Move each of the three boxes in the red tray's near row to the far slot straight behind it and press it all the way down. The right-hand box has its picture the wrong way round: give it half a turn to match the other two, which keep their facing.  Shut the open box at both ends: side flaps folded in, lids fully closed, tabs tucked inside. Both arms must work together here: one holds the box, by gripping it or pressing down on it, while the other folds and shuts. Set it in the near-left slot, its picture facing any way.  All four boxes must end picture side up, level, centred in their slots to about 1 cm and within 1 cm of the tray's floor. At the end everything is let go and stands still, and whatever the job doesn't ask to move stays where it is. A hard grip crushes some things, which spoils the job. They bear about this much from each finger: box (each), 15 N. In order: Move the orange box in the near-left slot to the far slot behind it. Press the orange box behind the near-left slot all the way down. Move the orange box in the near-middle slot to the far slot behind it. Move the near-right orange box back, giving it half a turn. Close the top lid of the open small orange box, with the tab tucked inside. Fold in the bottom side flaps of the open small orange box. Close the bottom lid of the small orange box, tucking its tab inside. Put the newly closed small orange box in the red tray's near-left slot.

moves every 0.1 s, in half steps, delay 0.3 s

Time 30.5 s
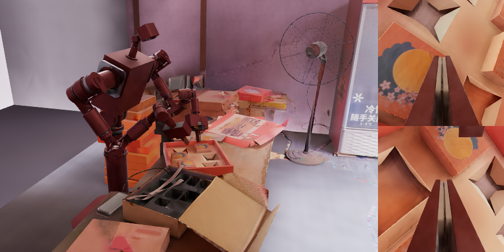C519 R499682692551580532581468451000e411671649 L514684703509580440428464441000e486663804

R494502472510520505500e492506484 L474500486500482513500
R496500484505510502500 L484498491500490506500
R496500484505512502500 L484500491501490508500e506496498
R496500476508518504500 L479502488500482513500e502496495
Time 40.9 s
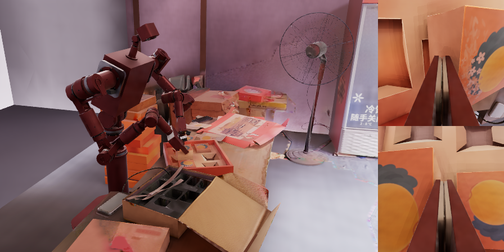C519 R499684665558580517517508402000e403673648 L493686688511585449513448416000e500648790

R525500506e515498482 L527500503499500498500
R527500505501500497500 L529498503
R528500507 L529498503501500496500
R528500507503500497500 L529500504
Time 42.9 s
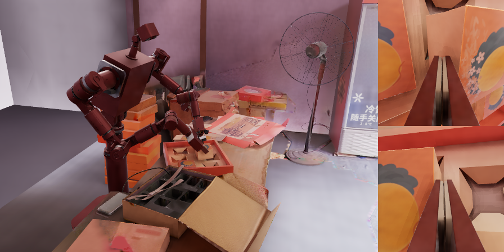C519 R525685669563575519517510402000e419668646 L520686692517585450510448415000e509642798

R512498504 L513500500499500498500
R510498505502498499500 L511498500
R510500503 L511498500
R510500503 L511498500
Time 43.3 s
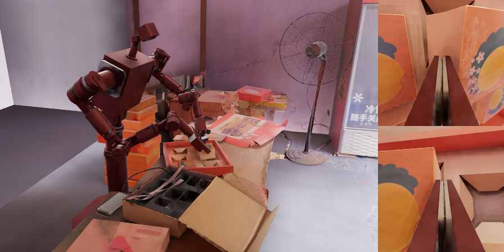C519 R528685670564574519517511402000e420667646 L522686693518585450509448415000e510641798

R508498504 L508498499
R505500502501500497500 L506498500
R505500502 L508498499499500498500
R505500502 L506498500
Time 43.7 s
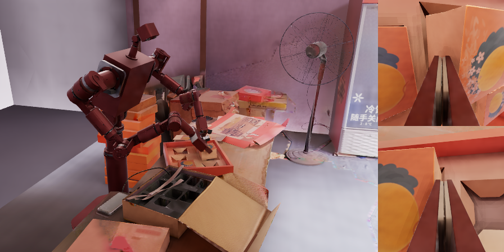C519 R530685670564574520518511402000e421666646 L524687693518585450509448415000e510641799

R505500502 L506498500
R506500504 L506498500
R505498502 L506498498
R505498502 L506498498
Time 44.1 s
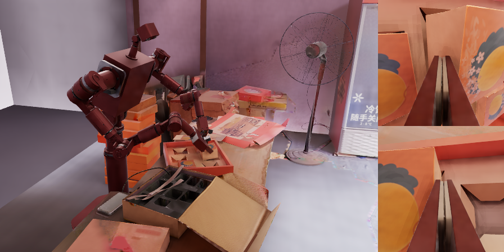C519 R531685670565573521518512402000e422666646 L526686693519585450508448415000e511641799

R505500502 L506498500
R503500503 L504500501
R503500503 L506498500
R505500502 L506498500
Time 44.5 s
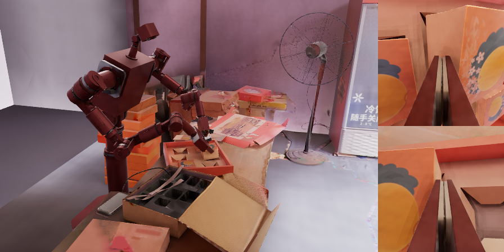C519 R532685670565573521518512402000e422666646 L527686693519585450508448415000e511641799

R505498502 L506498498499498498500e497504497
R505498502 L506498498
hold
hold
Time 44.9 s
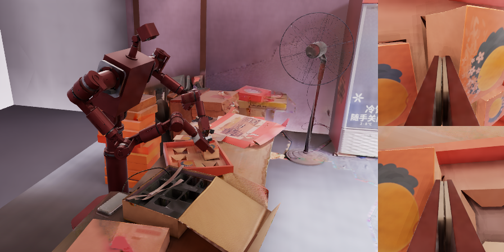C519 R533685671565573521518512402000e423665646 L528686694520585450508448415000e511640800

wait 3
R499502503503500501500 L500500500499500503500
R499506504504500505500 L500502500500502506500
R499508503 L500504500
R499506503 L502504499
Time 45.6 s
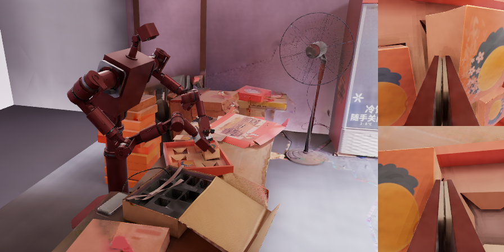C519 R534685671565573521518512402000e424665646 L528686694520584450508448415000e511641799

R500504500 L501504496
R501504496 L502502493
R497504497 L498502494
R494504500 L492502496
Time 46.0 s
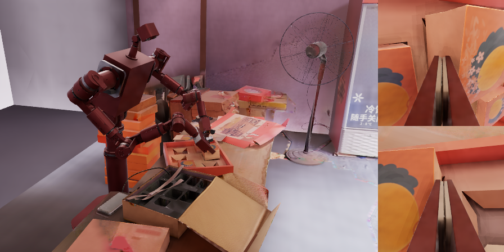C519 R534686671564574522518513402000e424665646 L528687694518585450509449415000e511641800

R492502501 L493502498
R492502501 L493500498
R494502502 L497500497
R497504503 L499502498
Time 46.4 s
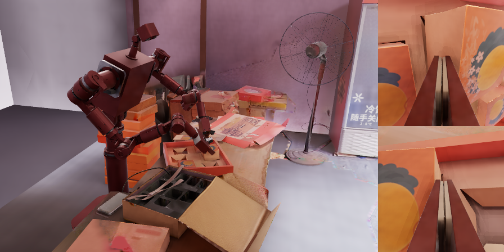C519 R533687670564574522518513402000e423665646 L528688693518585450509448415000e510641799

R501506502499500503500 L502504499499498503500
R501506504498500505500 L502506499498498505500
R501504504498500505500 L503506501498500505500
R501504504498500505500 L503504501498500505500
